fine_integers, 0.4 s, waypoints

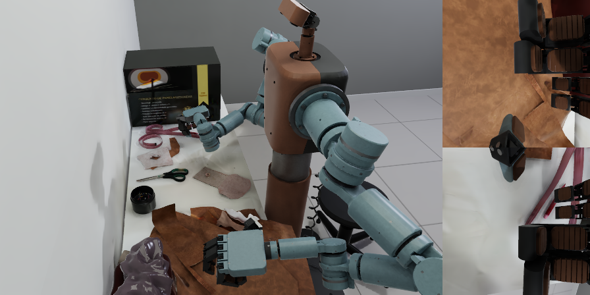R 353 -429 56, -5 13 -99, 27 96 11, 64, tips -73 -67 113, -88 -141 119, -66 -155 116, -14 -82 62, 5 -92 53. L 274 388 150, -9 -24 -97, 95 26 -15, 60, tips -74 72 109, -83 141 115, -60 154 113, -12 83 61, 8 92 53. Camera 356 1006 943, -8 -82 -56, -99 10 0
35341,-42873,5609,-4143,-30389,-1866,6408,-7348,-6692,11286,-8838,-14108,11880,-6615,-15525,11605,-1411,-8157,6166,542,-9192,5299,27362,38770,15027,18271,24333,-3742,5973,-7368,7189,10936,-8309,14101,11515,-6026,15404,11350,-1210,8257,6136,824,9186,5286

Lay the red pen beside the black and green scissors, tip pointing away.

35568,-46866,4569,-5064,-30264,-2038,6758,-7342,-6729,11260,-8838,-14108,11880,-6615,-15525,11605,-1410,-8156,6162,541,-9184,5276,27364,38789,15010,18262,24339,-3751,6025,-7343,7260,10882,-8279,14034,11510,-6014,15377,11350,-1209,8245,6108,824,9186,5286
